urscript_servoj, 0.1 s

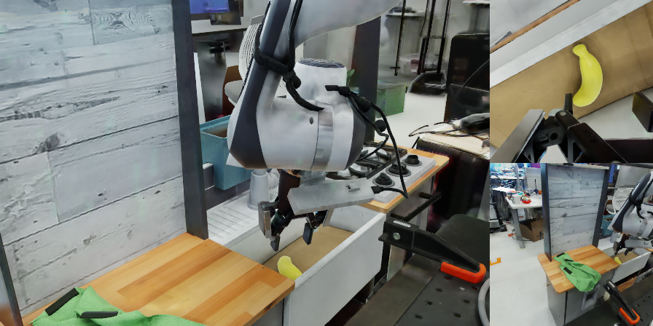R joints -14 71 -6 -89 32 169 -20, 603 -265 -4, 16 -7 -99, 43 90 1, 60. Camera 177 315 445, 63 -68 -38, -73 -68 0
servoj([-0.2494, 1.2478, -0.1088, -1.5455, 0.5572, 2.9504, -0.3436])
rq_move(76)

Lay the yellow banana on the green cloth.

servoj([-0.2500, 1.2865, -0.1115, -1.5002, 0.5396, 2.9407, -0.3581])
rq_move(75)
